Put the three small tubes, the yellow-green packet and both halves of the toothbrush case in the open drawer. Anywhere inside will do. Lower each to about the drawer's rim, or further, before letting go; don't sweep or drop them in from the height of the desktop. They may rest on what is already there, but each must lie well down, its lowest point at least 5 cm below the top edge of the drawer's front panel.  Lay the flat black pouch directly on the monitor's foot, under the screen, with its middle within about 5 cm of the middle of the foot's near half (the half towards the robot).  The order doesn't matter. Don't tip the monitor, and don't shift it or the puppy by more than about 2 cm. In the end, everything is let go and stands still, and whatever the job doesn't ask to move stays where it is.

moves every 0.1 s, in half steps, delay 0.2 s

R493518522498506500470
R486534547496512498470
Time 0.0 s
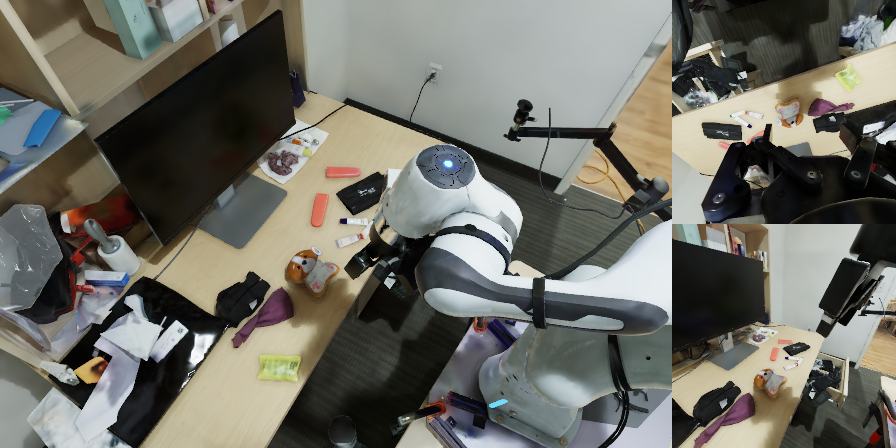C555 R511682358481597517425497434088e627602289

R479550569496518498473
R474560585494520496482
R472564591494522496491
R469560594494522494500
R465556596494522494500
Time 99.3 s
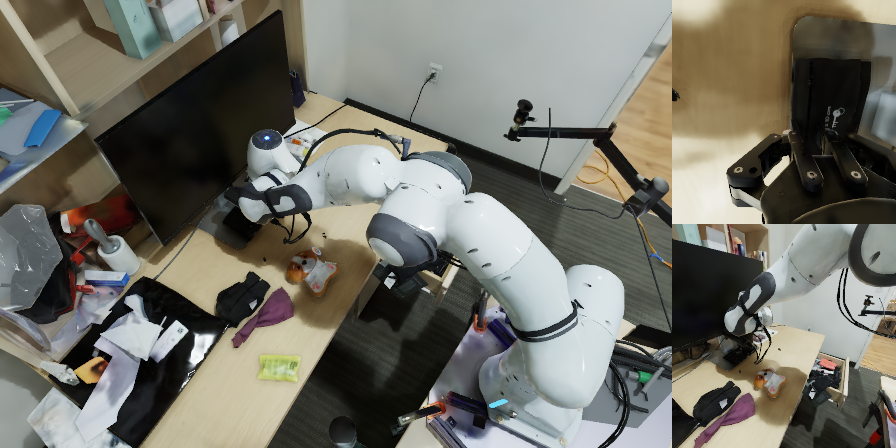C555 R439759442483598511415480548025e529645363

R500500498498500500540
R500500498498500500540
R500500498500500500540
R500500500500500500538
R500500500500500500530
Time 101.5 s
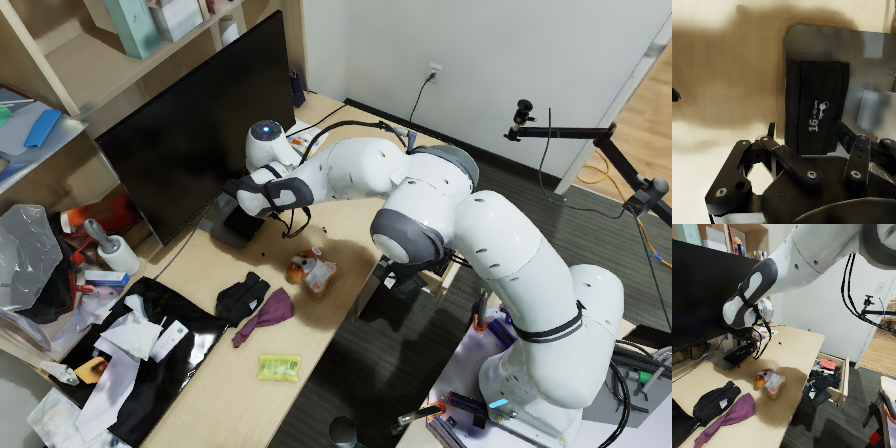C555 R440748440482598511414479547080e531636360

R546486378502448494500
R542494380504444496500
R538492384506442498500
R538490386506442498500
R537488388506442498500
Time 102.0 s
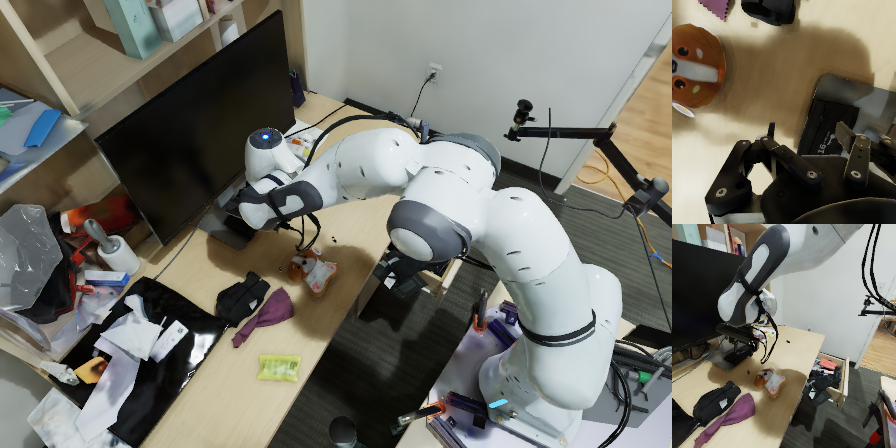C555 R444746420485599506404484522080e536624353

R535486388506442498500
R535486390506442500500
R535486390506440500500
R535486392506440500500
R535486392506440500500
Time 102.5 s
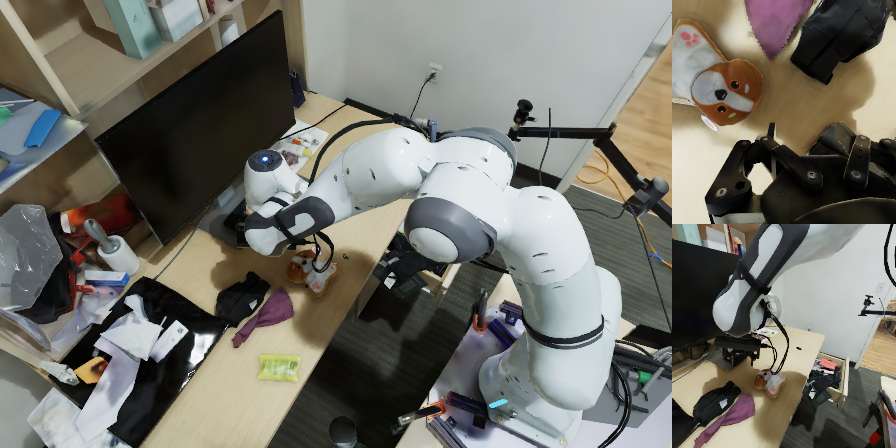C555 R447746403487599502401487492080e539617349

R533486392506440500500
R531486392508442500500
R531486394508442502500
R531486394506440502500
R533488394506440502500
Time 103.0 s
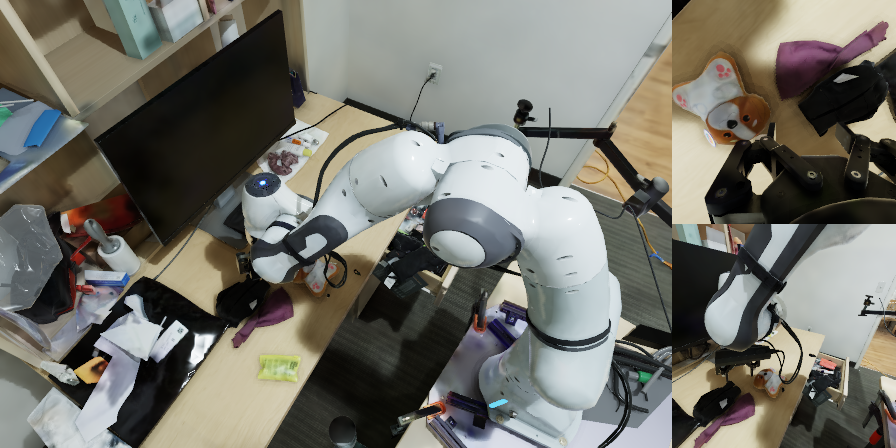C555 R450746382491600499410491456080e543611344

R533488398506440500500
R531488398506440502500
R529488398506440502500
R529488398506440502500
R529488398506440502500
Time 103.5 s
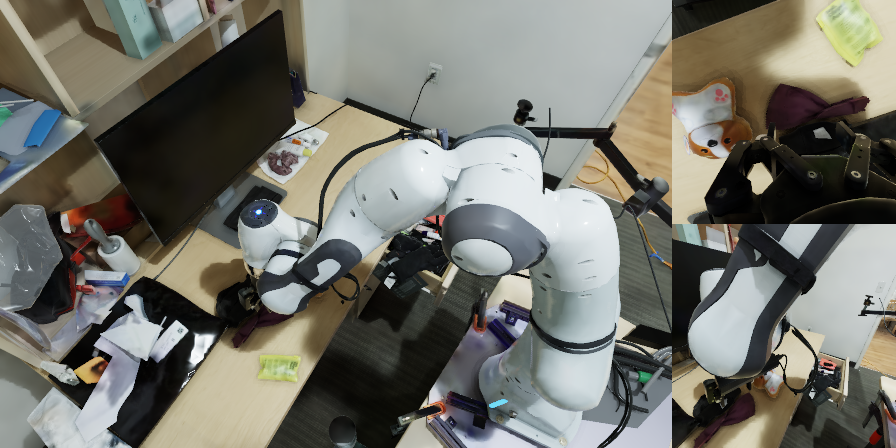C555 R453746365494600498428494431080e545608340

R531488398506440502500
R531488398506440500500
R531490400506440500500
R527490431504456502500
R525502439504460502500
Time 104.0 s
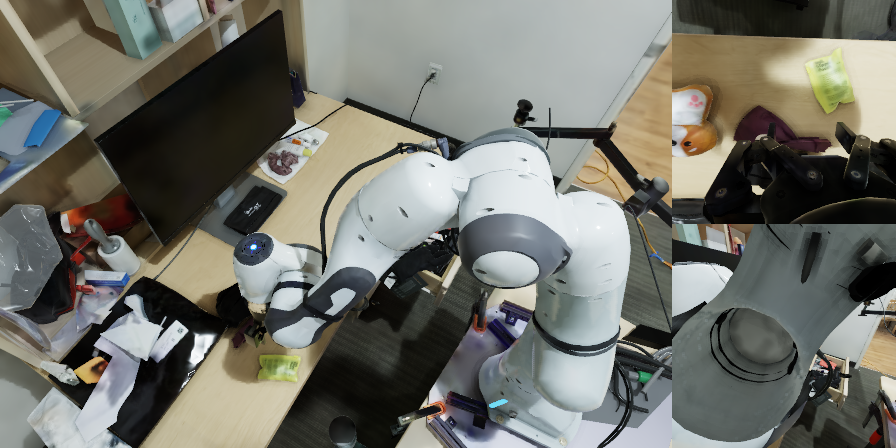C555 R456746347497600498455497411080e546605335

R525510449504460500500
R524516451502460500500
R518512461502470502500
R512518469500474502500
R509522476500474504500
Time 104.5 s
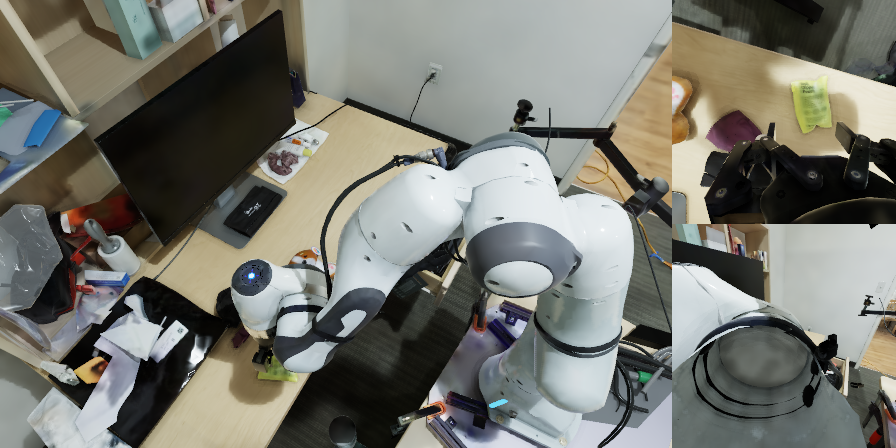C555 R459747335500600500477500403080e546604332

R507526478500474504500
R505526478500476504500
R503526476500478504500
R501518480500484506500
R499516482498484506500
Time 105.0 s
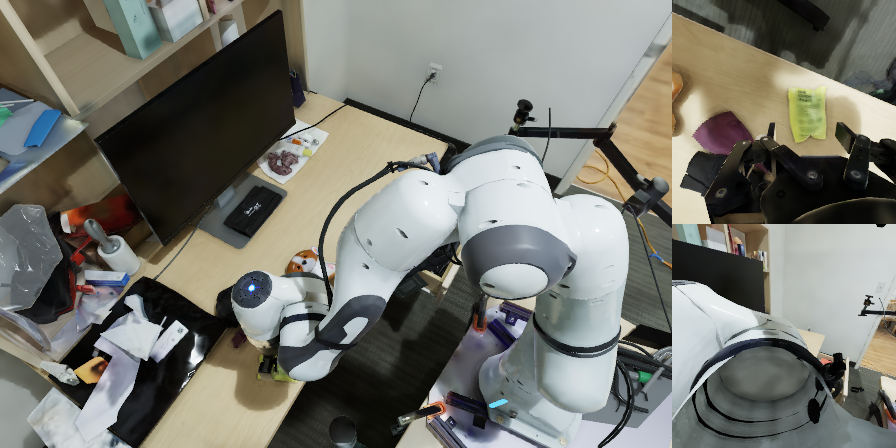C555 R461751333502600500486501401080e545605332

R497516484498482506500
R497518484500482506500
R497516486500484506500
R495512486498488506500
R495506488498490506500
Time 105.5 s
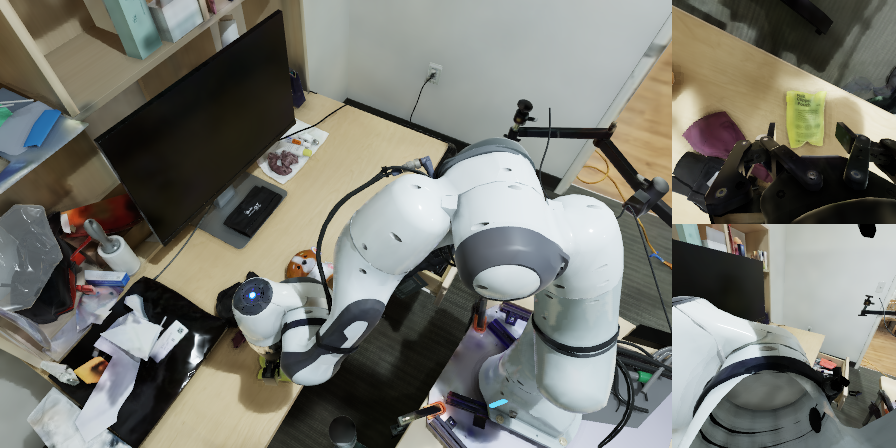C555 R461754331503600501492501400080e543607332

R494504490498490506500
R494502490498490508500
R494502490498490508500
R498502492498492506500
R502502492
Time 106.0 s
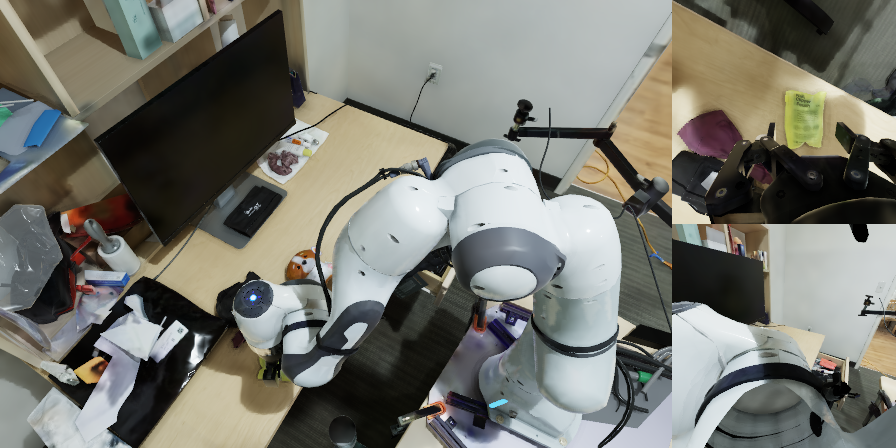C555 R460754331501600500494501400080e543607332

R504500494
R504500498
hold
R502498502
R502496504
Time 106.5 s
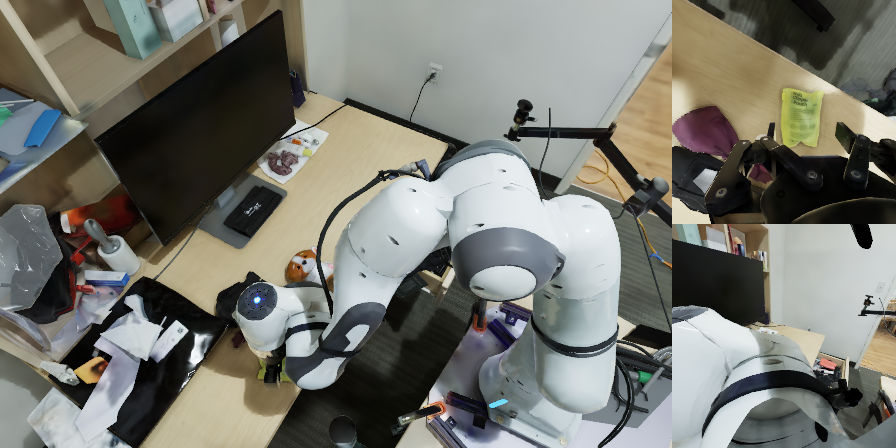C555 R460755330499600500497500400080e543607332

R502496504
R502496504
R500496502
R500496502
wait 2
R500510500
R498522500
R496532500500502498500
R494536500
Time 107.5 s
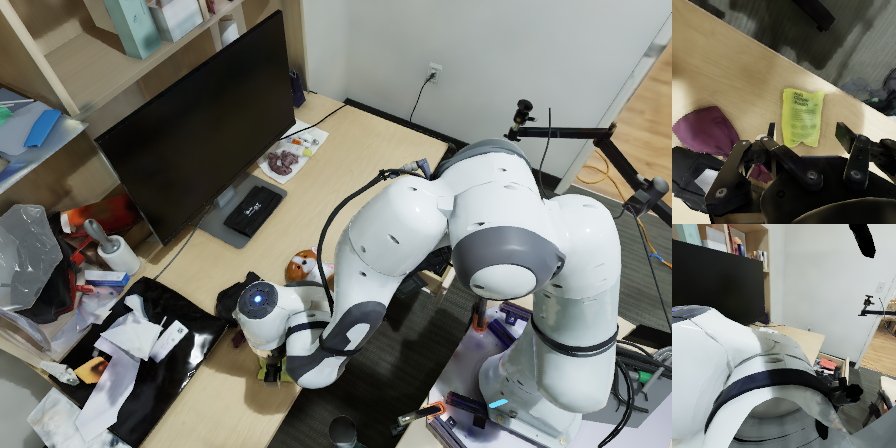C555 R461755330499600500497500400080e543607332

R492534500
R490532502
R488532503
R486532503
R486530503
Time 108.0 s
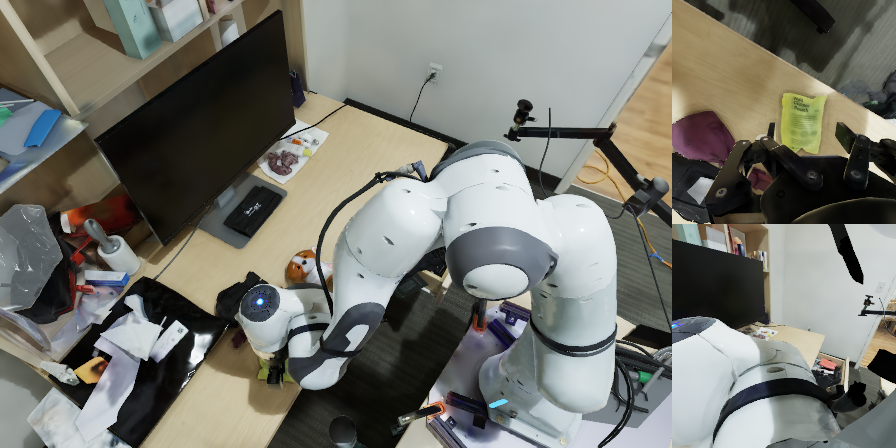C555 R462758330500600499498499400080e541608333

R484530503
R484530503
R484526501
R484522501
R484518501502506500500
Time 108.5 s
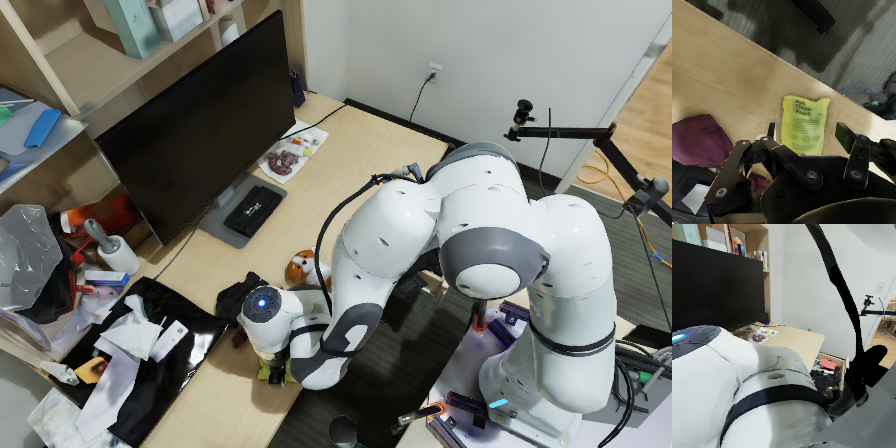C555 R462761330500600499498499400080e540610334

R482516501502506500500
R484516501504506500500
R486514499
R490512498
R494506498
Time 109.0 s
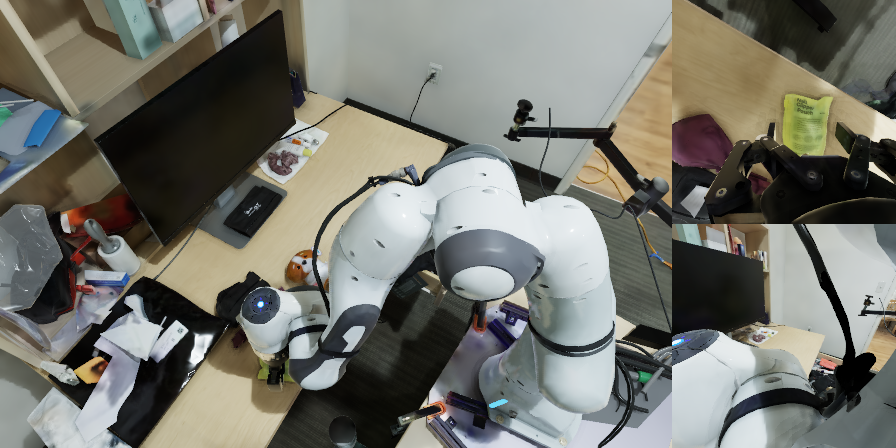C555 R461762330500600500496500400080e538611334

hold
hold
R502496502
R502496500
R504496500
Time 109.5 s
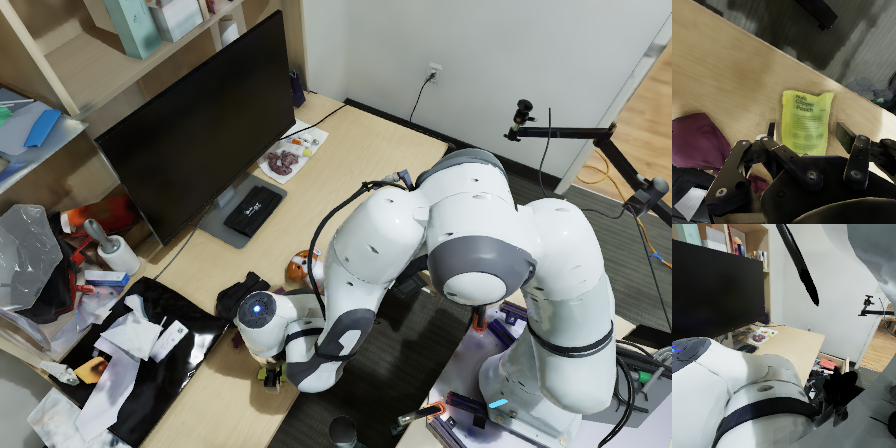C555 R460763330500600501495501400080e537612333

R504496500
R504496500
R504496500
R504498500
R504498500
R504500500500500500460
R504502500500500500460
R504500500500500500460
R504500500498500500460
R504502500498500500460
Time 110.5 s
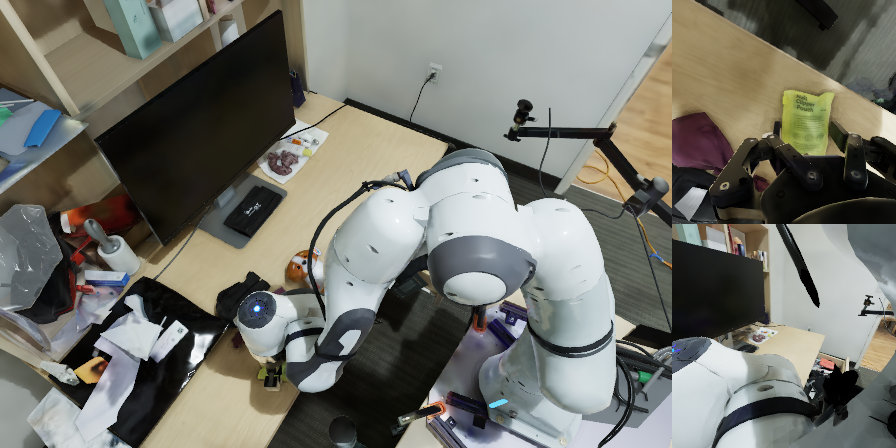C555 R460763330500600501495501400059e537612333

R504502500498500500460
R504502500498500500460
R502502500498500500460
hold
hold
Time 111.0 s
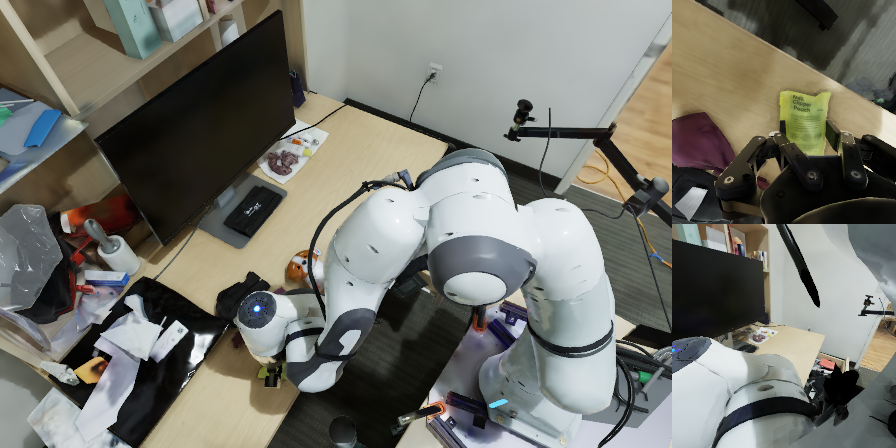C555 R460763330500600501495501400054e537612333

hold
hold
hold
hold
hold
hold
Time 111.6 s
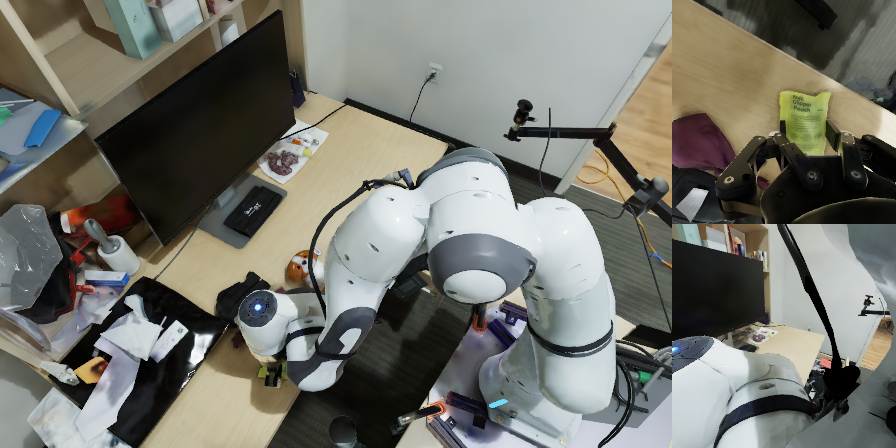C555 R460763330500600500495500400054e537612333

hold
R502472498
R502442498
R504394502
R506350506
R527356529
R546380548504502498490
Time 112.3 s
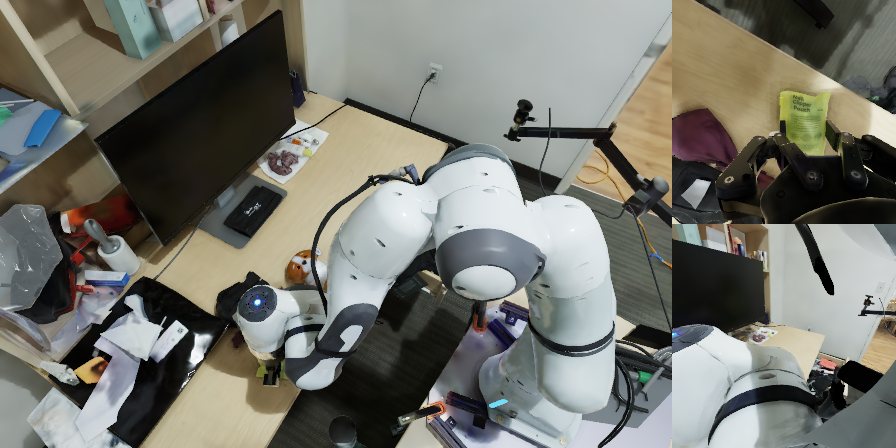C555 R459755330499600498495498400054e542608333

R548426542
R559460551504504496490
R561480555502506496490
R563486563500508496490
R564486573500508498490
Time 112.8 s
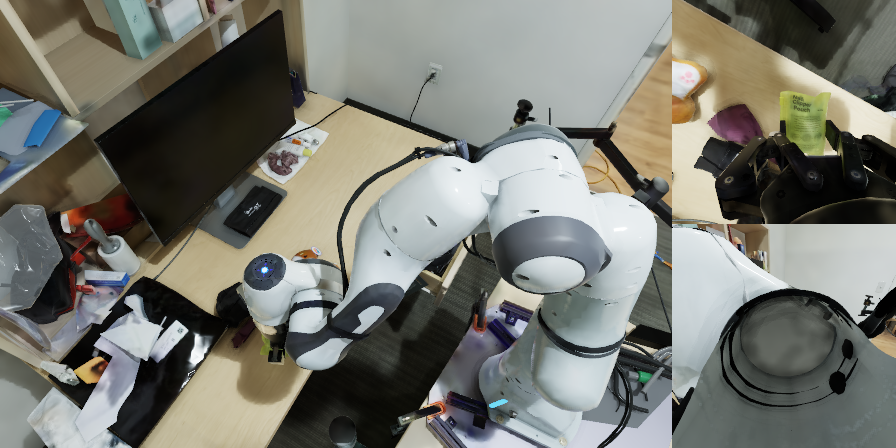C555 R466742339499600500494500400054e554599331

R560482577502508500490
R558480577502508502490
R556480575502508504490
R556480575502508504490
R556482577502508504490
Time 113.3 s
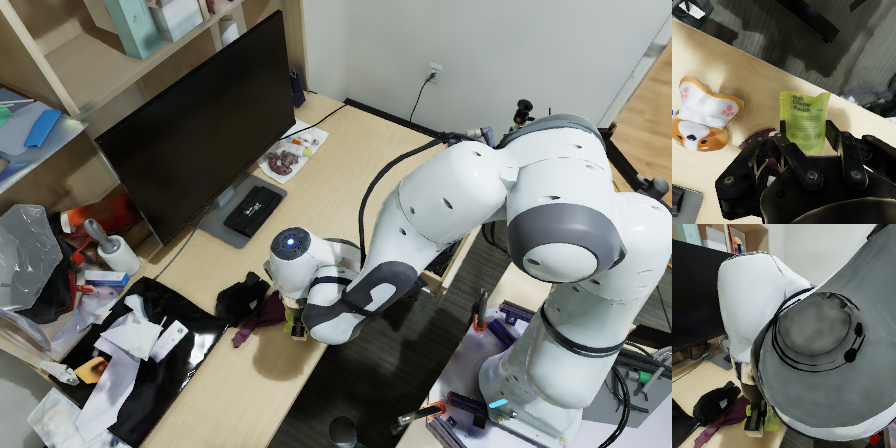C555 R478743353501600499489499401054e560597333

R556482577502508502490
R554482577502508502490
R552482576502508504490
R552482576502508504490
R552482576502508504490
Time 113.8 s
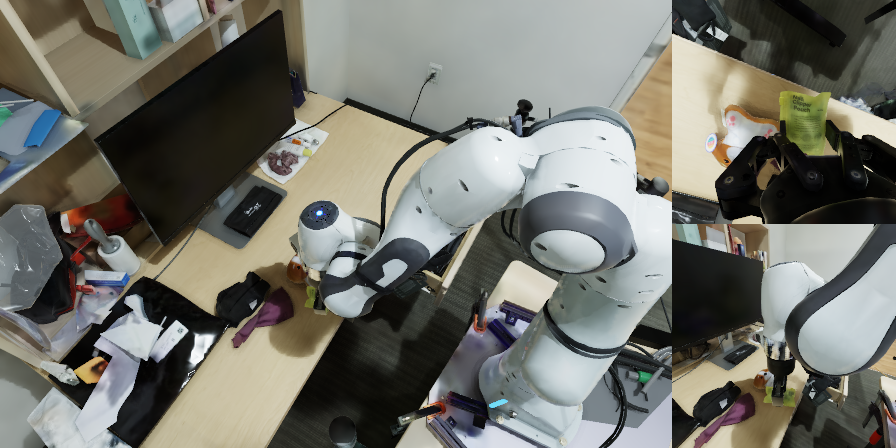C555 R489742366501600499484499401054e564595334

R552484578502508504490
R552484578502508504490
R552484578502508502490
R550484578502508502490
R550484578502508502490
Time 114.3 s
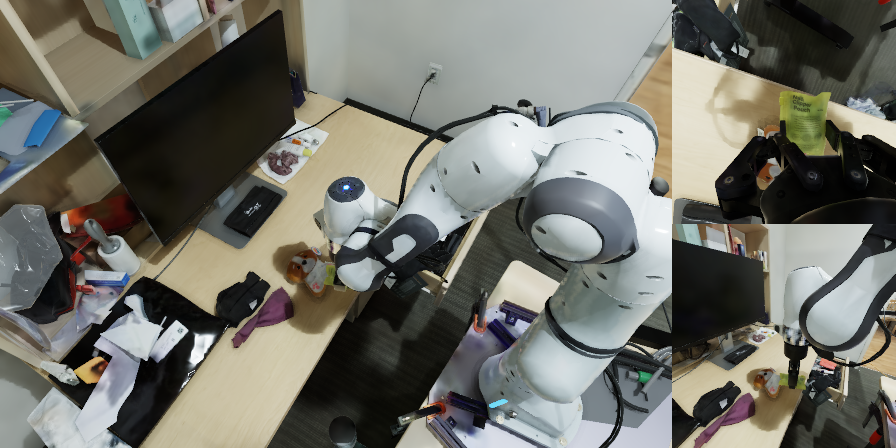C555 R500742381501600499479499402054e568594336

R550484580502508504490
R550484580502508504490
R550484580502508502490
R548484582502508502490
R544484584502508502490
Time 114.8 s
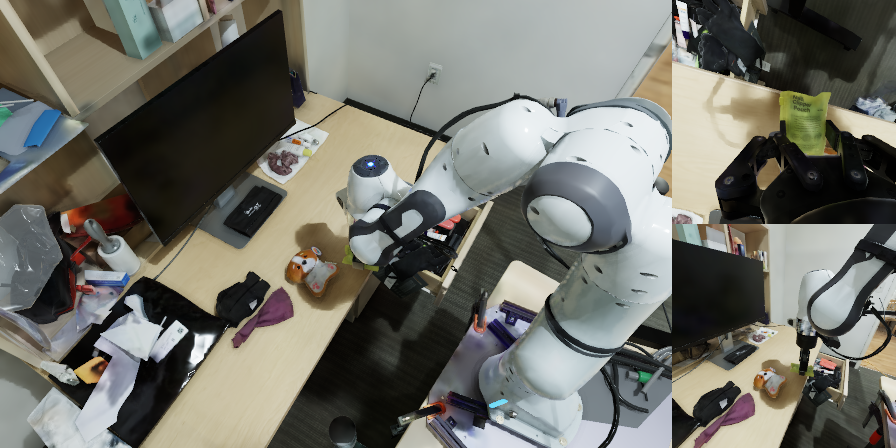C555 R514742396501600499474499403054e572594340

R542484586502508502490
R542486588502508502490
R542490588502508502490
R543494590500508502490
R545498590500508500490
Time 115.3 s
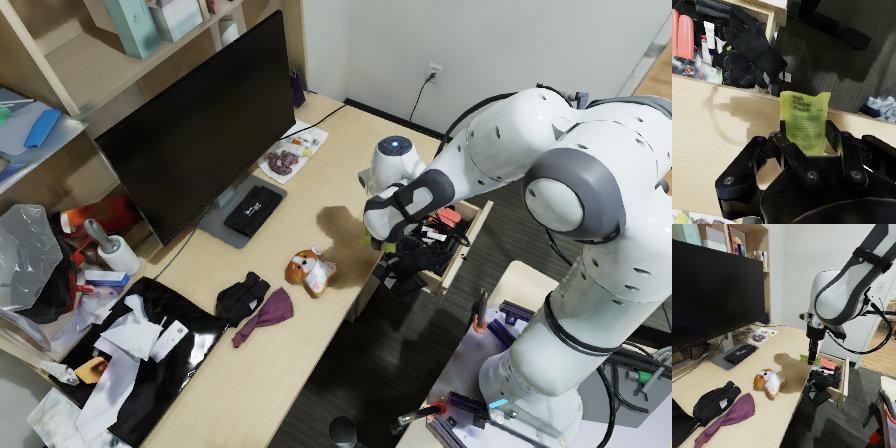C555 R524741409500600500470500405054e574594342

R547500590498508500490
R548502588498508500490
R550504588498508500490
R554506583498508498490
R556508581498508498490
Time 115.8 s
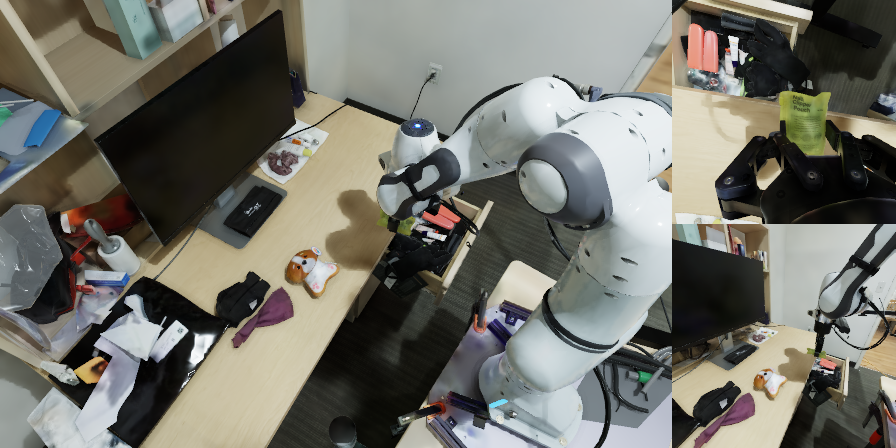C555 R537741424499600502464501407054e576596348

R558510579496508498490
R560512577496508500490
R562516575496508500490
R564518573496508500490
R565520569496508498490
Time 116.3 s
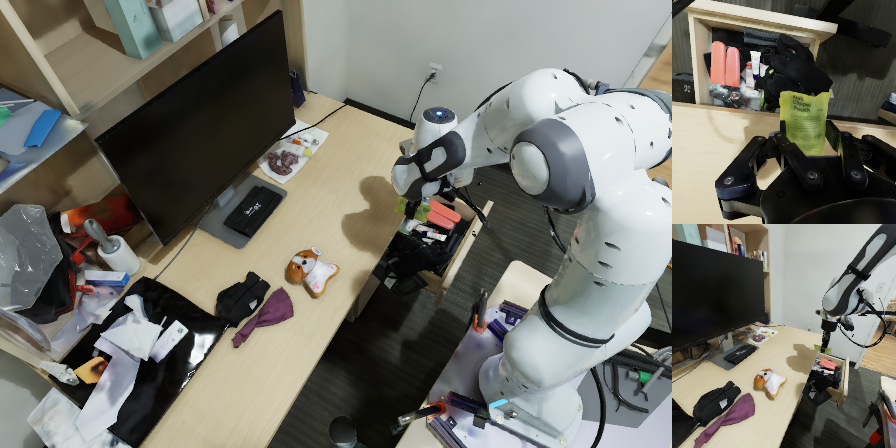C555 R549744435499600502460501408054e577598354

R567522567498508498490
R567526565498508500490
R567530563498508500490
R563542561498508500490
R557554559500508500490
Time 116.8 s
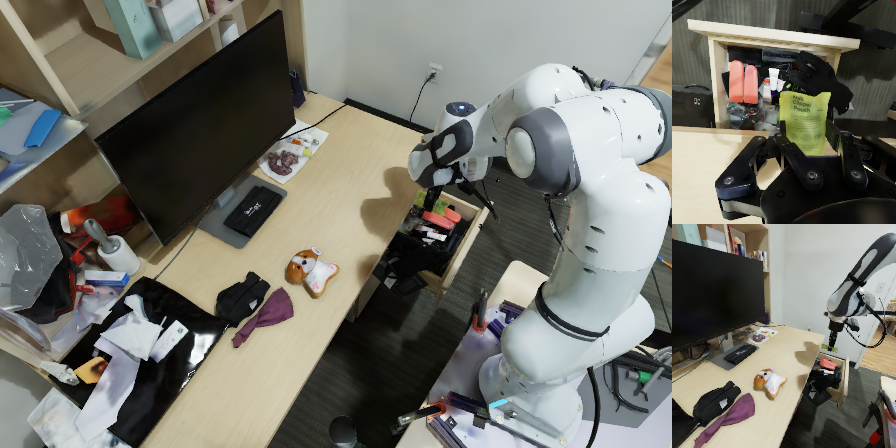C555 R566749444500600500454500411054e579603362

R543570552500508500490
R530584549502508500490
R514594541502508500490
R502598538502506500490
R492600536502506500490
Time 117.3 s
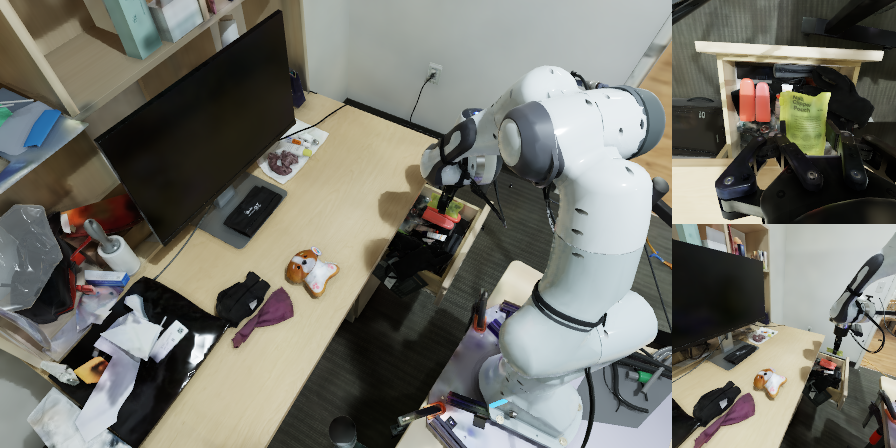C555 R577761448500600499449499414054e581610372

R486600537504508502490
R482600537504506502490
R480602539504506502490
R478596539
R476586541
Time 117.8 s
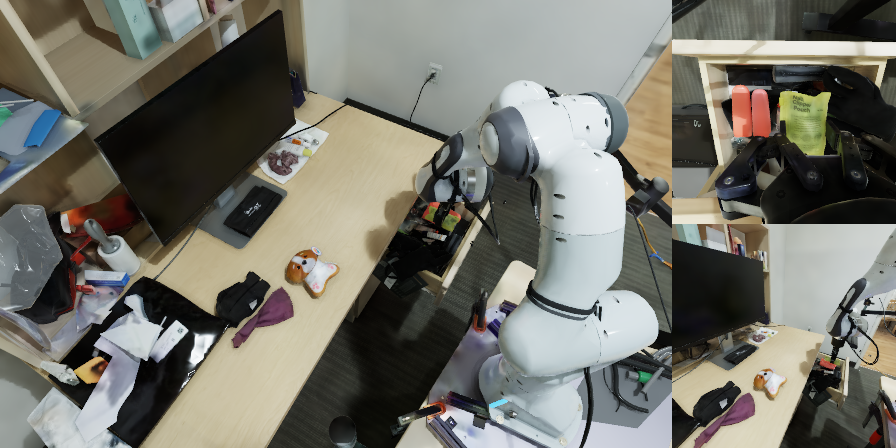C555 R577778448500600499447499415054e579621381

R476572541
R480548539
R482538539
R482530537
R482528535
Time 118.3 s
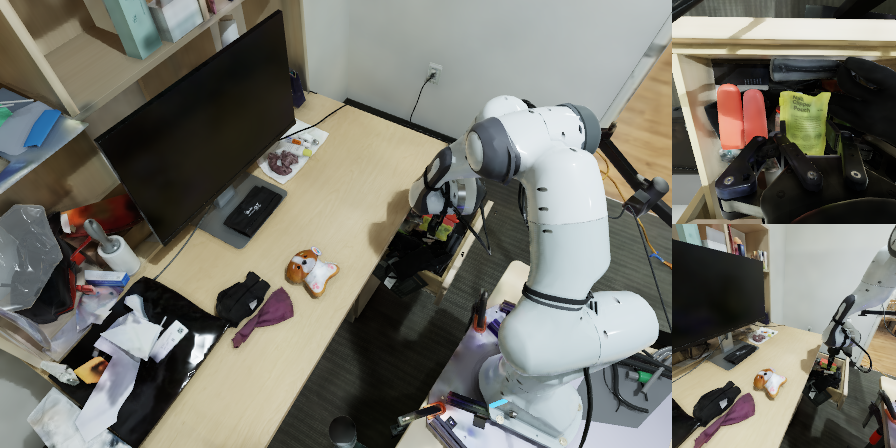C555 R575792450500600499447499415054e578632389

R484526531
R484526531
R485520529
R485518529
R485518529
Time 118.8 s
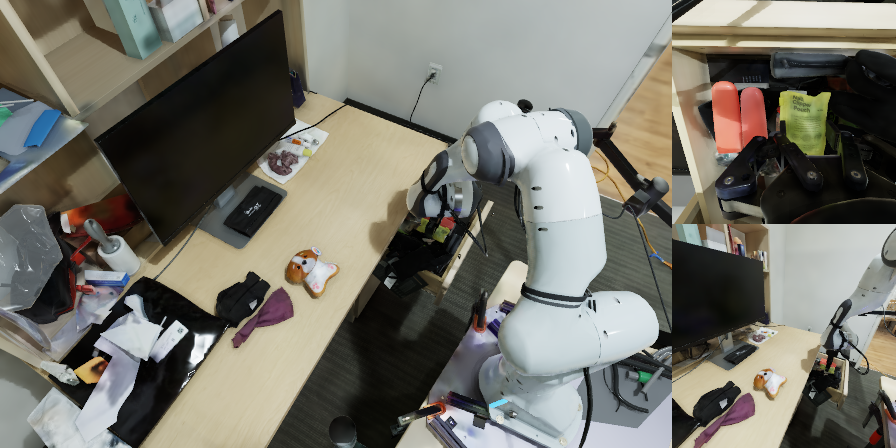C555 R574796451500600499448499415054e577636391

R483520529
R485516529
R485512527
R487506527
R487504527
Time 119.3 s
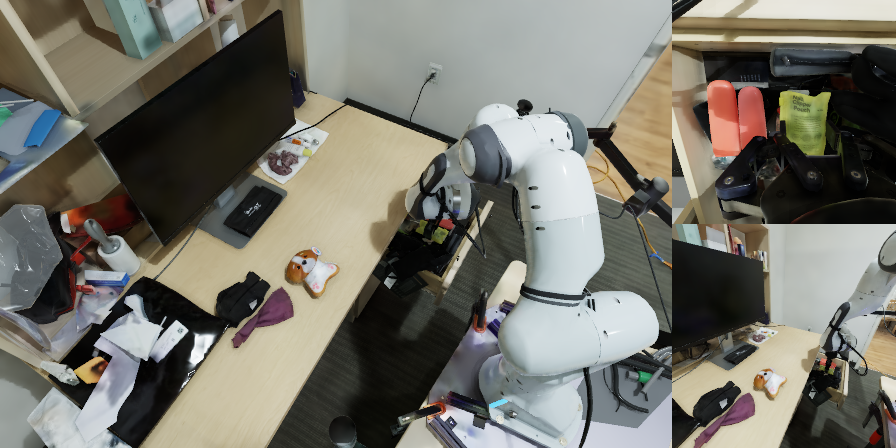C555 R574799451500600499448499415054e577639392

R487502527
R487502525
R489502521
R493502512
R496502506
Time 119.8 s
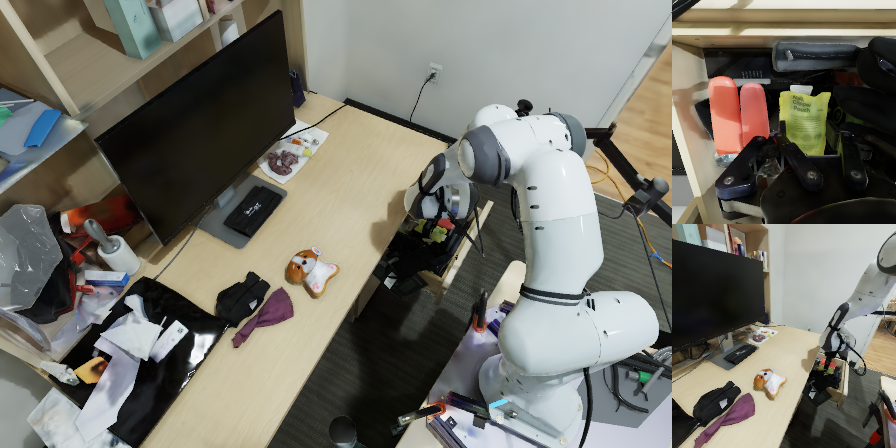C555 R572799454500600500446500416054e577640392

hold
hold
hold
R500498498498498500518
R500498498498498500518
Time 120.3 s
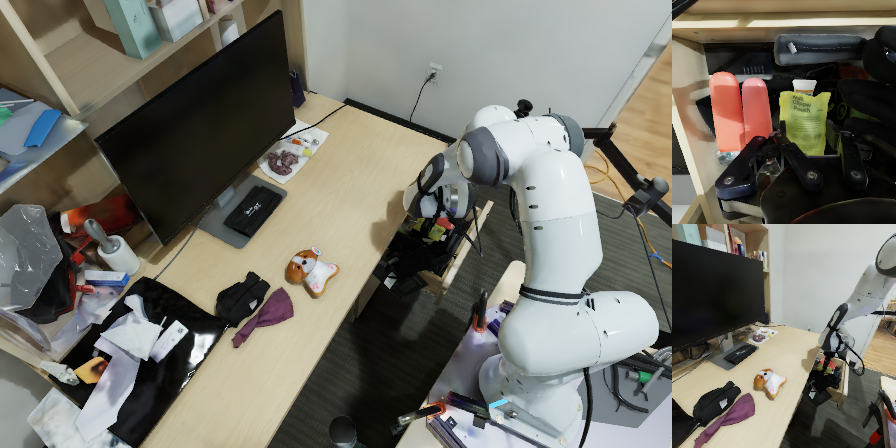C555 R572800455499600501445500416054e577641392

R500498498498498500518
R500498498498498500513
hold
hold
R502498496
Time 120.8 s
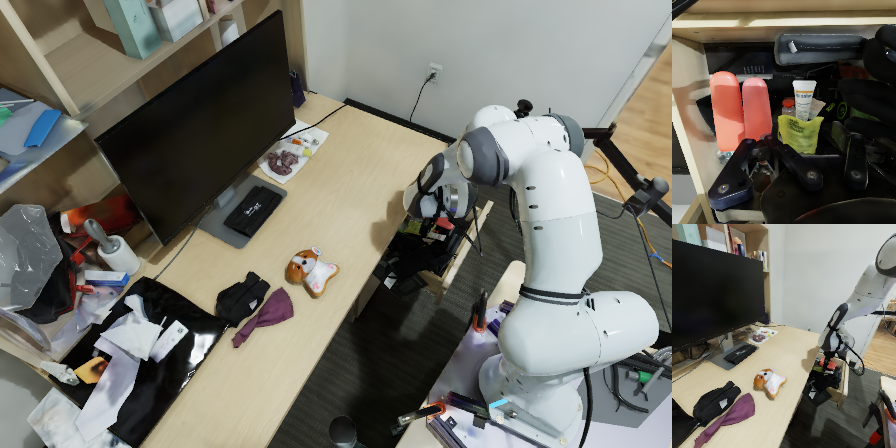C555 R572800455499600501445500416072e577641392

R502498496
hold
hold
hold
hold
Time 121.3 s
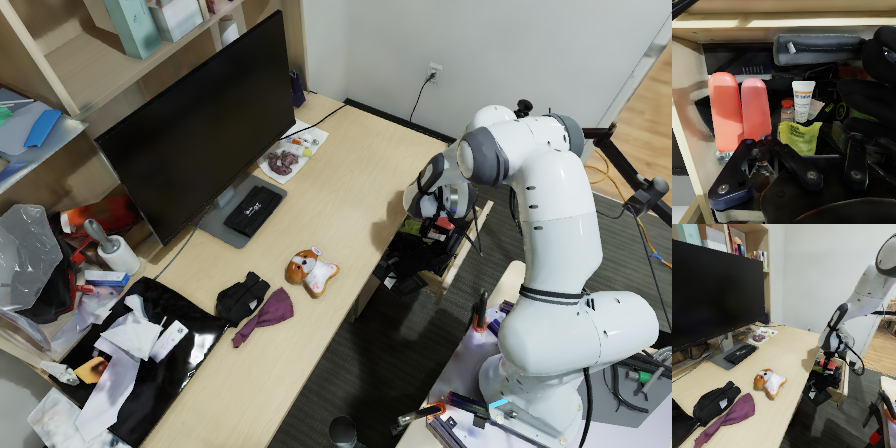C555 R572800455499600500445500416073e577640392

R504468498
R508438498
R512392493
R517354485
R521340477
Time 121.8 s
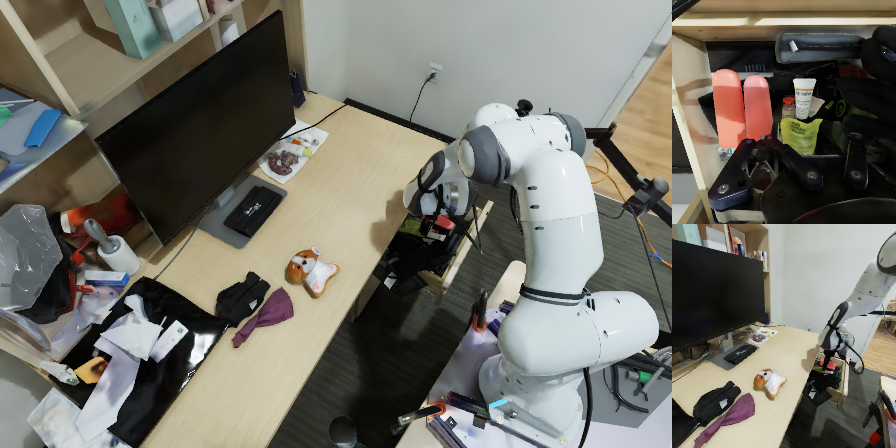C555 R572797456499600500446500416073e577638391

R522340469
R518372465
R516404463
R512446467
R509474472
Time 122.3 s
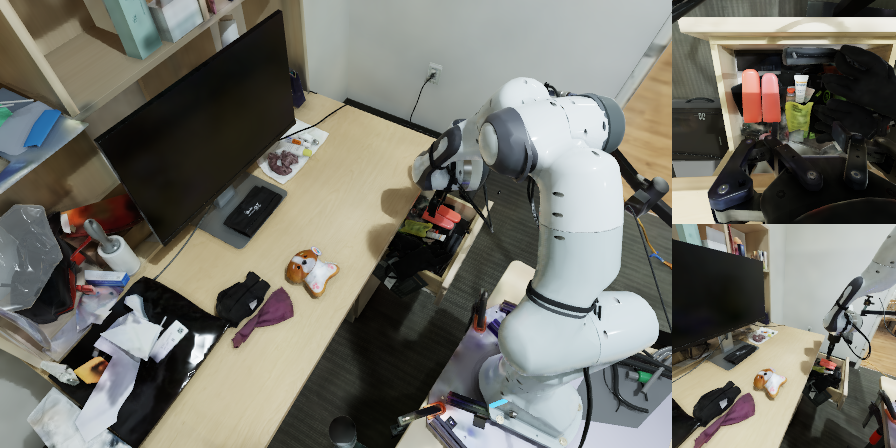C555 R574772457498600500446499416073e580621382

R507492478
R507498482
R505498486
R505496488
R504496492
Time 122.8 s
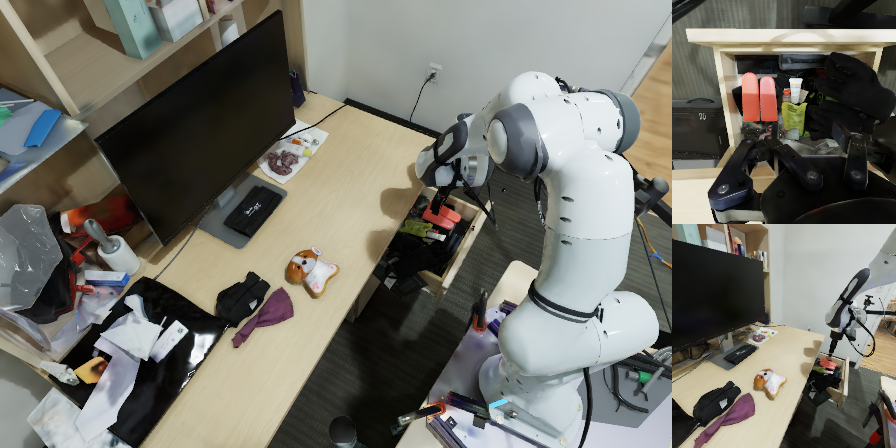C555 R574767454498600500446499416073e581616378

R502494496
R500496498
hold
hold
R500502504
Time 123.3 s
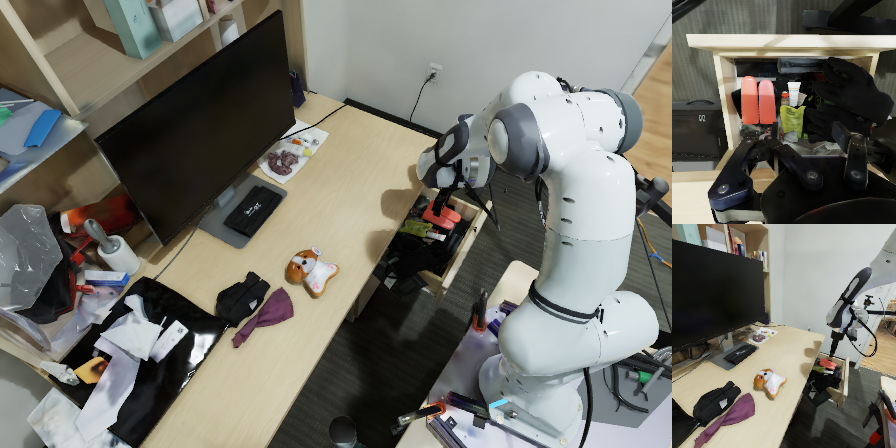C555 R575767452499600499447499416073e581615377

R500502504
R500502504
R500502504
hold
hold
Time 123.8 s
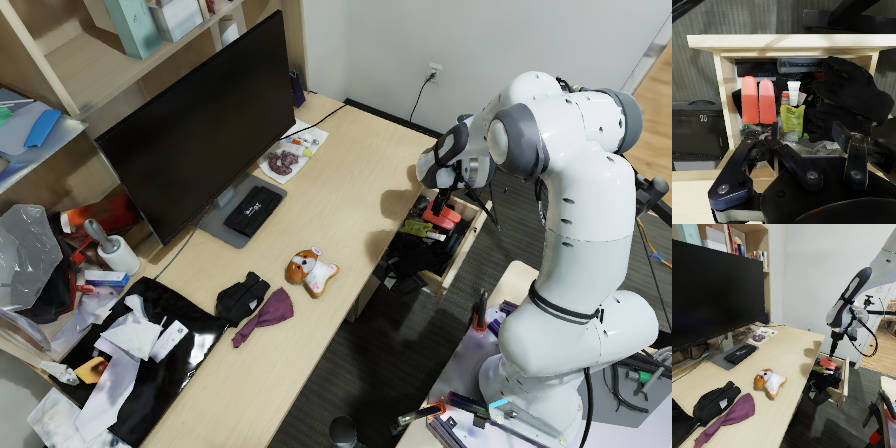C555 R575766453499600500446500416073e580615377

hold
hold
hold
hold
hold
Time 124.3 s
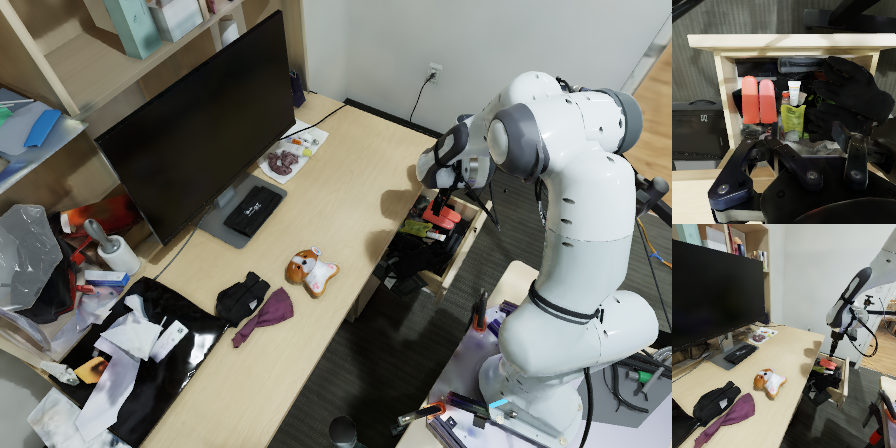C555 R575766453499600500446500416073e580615377

hold
hold
hold
hold
hold
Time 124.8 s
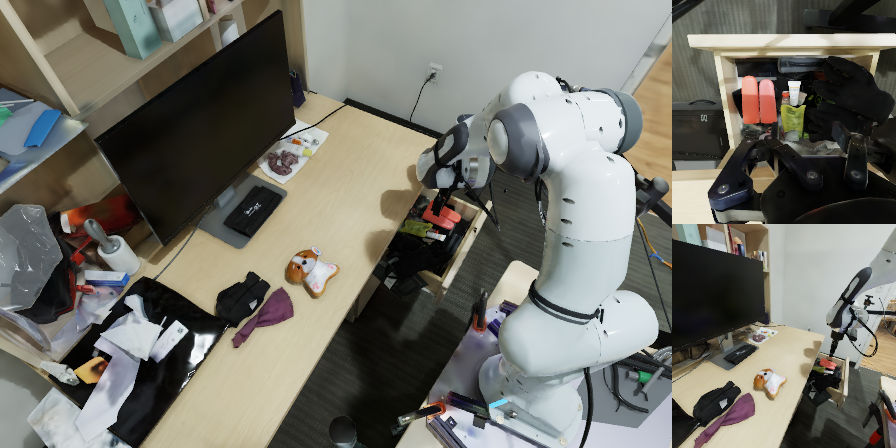C555 R575766453499600500446500416073e580615377

hold
hold
hold
hold
hold
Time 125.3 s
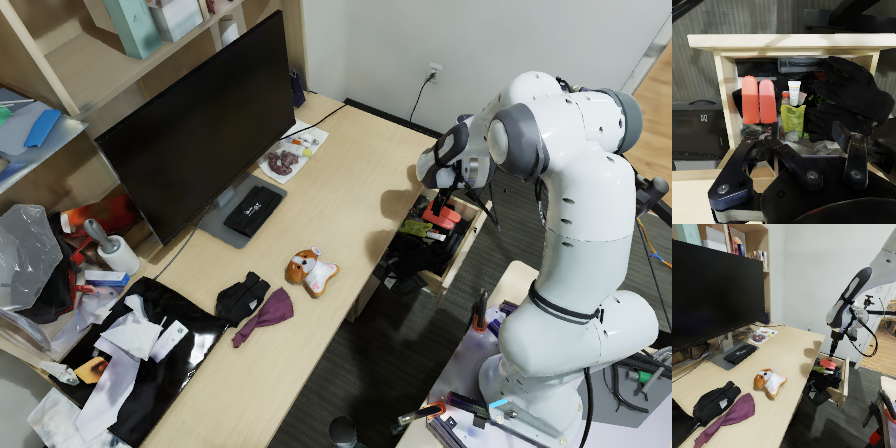C555 R575766453499600500446500416073e580615377

done
